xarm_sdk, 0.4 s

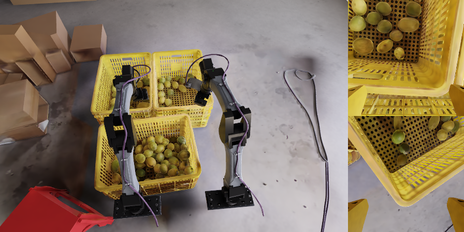R 502 -153 351, 36 3 -93, 85 -43 31, 92. L 520 210 325, 34 0 -94, 10 -99 4, 92. Camera -135 43 1158, 54 -3 -84, -8 -100 -1
right.set_servo_cartesian([502.1, -152.9, 351.5, 161.4, -10.6, 66.6])
right.set_gripper_position(840)
left.set_servo_cartesian([520.2, 210.4, 324.9, 177.7, -19.7, 6.3])
left.set_gripper_position(844)

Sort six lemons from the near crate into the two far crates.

right.set_servo_cartesian([501.9, -152.9, 351.3, 161.4, -10.6, 66.6])
right.set_gripper_position(850)
left.set_servo_cartesian([507.9, 207.7, 350.7, 176.6, -20.8, 7.8])
left.set_gripper_position(850)
